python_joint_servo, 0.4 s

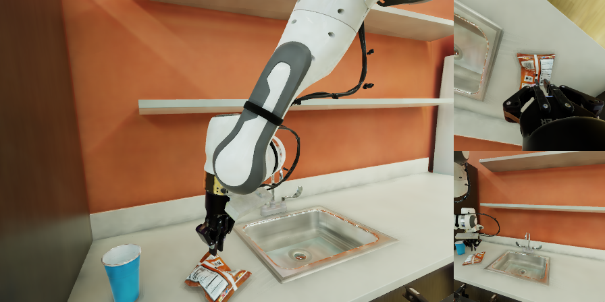R joints 16 11 15 -142 -9 162 6, 444 275 108, 15 8 -99, -50 87 0, 16. Camera -72 422 434, 93 -34 -13, -35 -94 -5
arm.servo_j([0.275, 0.186, 0.261, -2.472, -0.150, 2.822, 0.111])
arm.gripper.move(0.016)

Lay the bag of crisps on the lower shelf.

arm.servo_j([0.319, 0.279, 0.213, -2.426, -0.226, 2.871, 0.201])
arm.gripper.move(0.045)
